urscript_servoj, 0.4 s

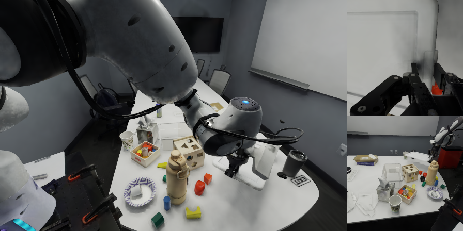R joints -55 45 23 -102 -14 156 -123, 605 -365 192, 27 1 -96, -96 -8 -27, 29. Camera 158 -478 657, 61 64 -46, 72 -69 0
servoj([-0.9561, 0.7767, 0.4034, -1.7877, -0.2427, 2.7279, -2.1459])
rq_move(170)

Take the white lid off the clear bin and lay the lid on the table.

servoj([-0.9643, 1.1262, 0.3798, -1.4916, -0.2553, 2.7650, -2.2991])
rq_move(255)
